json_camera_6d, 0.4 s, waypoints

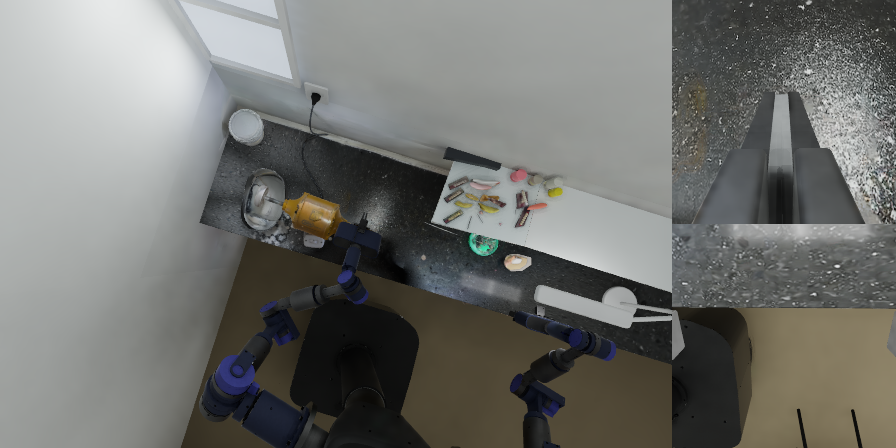R 693 344 1400, -1 4 100, 96 29 -1, 90. L 106 -27 1413, 24 -64 73, 94 33 -2, 0. Camera 1512, 0 -8 -100
{"right": {"position": [0.693, 0.344, 1.400], "rotation": [0.286, -0.957, 0.044, 0.958, 0.286, -0.006], "gripper": 0.090}, "left": {"position": [0.106, -0.027, 1.413], "rotation": [0.232, -0.692, -0.684, 0.943, 0.333, -0.017], "gripper": 0.000}}

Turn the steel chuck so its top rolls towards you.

{"right": {"position": [0.693, 0.344, 1.400], "rotation": [0.286, -0.957, 0.045, 0.958, 0.286, -0.006], "gripper": 0.090}, "left": {"position": [0.106, -0.024, 1.415], "rotation": [0.232, -0.691, -0.684, 0.943, 0.333, -0.017], "gripper": 0.000}}
